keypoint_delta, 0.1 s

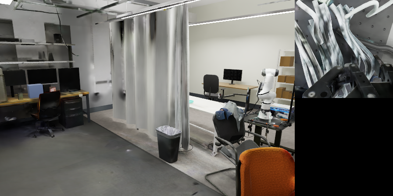R 1821 903 3071, -10 98 -14, -81 1 59, 32. Camera 967, 0 22 98, 100 0 0

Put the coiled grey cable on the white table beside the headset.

R500500502475501519527500481
